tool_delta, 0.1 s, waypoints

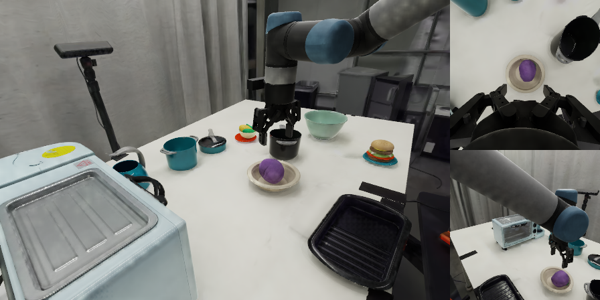R 130 279 596, 0 100 0, 87 0 50, 85. Camera 430, -2 46 89, 100 5 0

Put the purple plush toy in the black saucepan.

R523507545500500496500
